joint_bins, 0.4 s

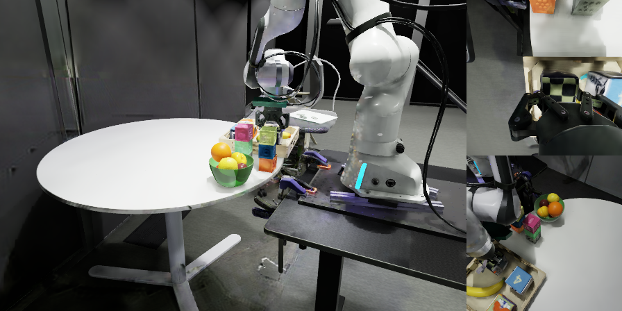R joints -14 33 -22 -126 27 153 26, 420 -344 65, -1 0 -100, 99 13 -1, 76. Camera -56 918 511, 43 -82 -37, -89 -46 0

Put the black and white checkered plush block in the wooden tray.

129 128 128 128 129 128 128 106
